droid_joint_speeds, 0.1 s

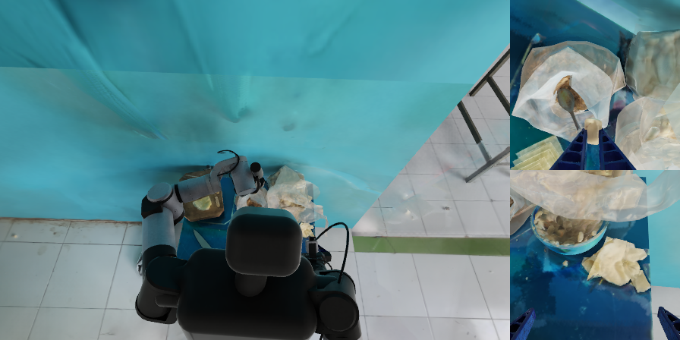R joints 47 -20 14 -143 -7 30 -88, 251 -215 89, 82 12 -56, 14 -99 -1, 103. L joints -75 35 -55 -94 58 86 -8, 452 7 172, 35 -12 -93, 41 -87 27, 12. Camera -134 -2 1277, 53 1 -85, 5 -100 3

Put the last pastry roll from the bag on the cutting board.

[0.00, 0.00, 0.00, 0.00, 0.00, 0.00, 0.00, 0.00, 0.11, 0.44, 0.15, 0.25, 0.35, 0.04, 0.69, 0.92]
